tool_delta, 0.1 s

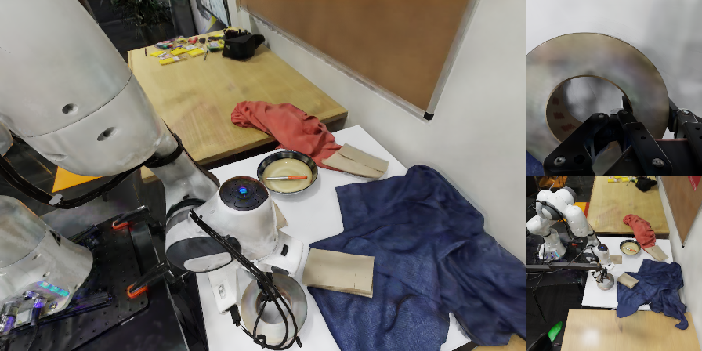R -55 631 257, 0 100 0, -41 0 91, 37. Camera 683, -6 71 70, 100 9 0

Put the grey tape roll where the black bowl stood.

R500502493500500500464
